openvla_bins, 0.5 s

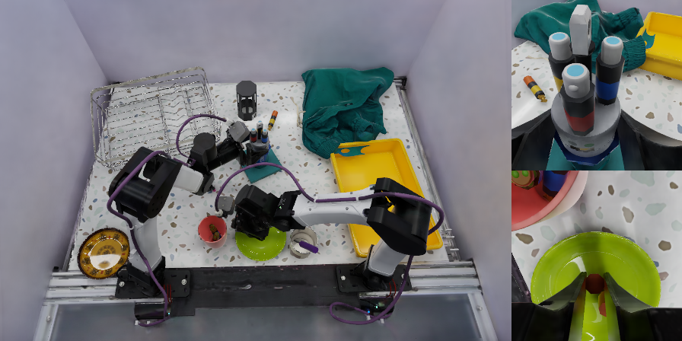R -19 177 960, -51 31 80, 22 -85 47, 19. L 11 -86 1006, 85 -45 28, 53 74 -41, 60. Camera 961, 0 -49 -87

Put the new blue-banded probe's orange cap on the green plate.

128 128 128 128 129 128 0 128 128 128 128 128 128 57
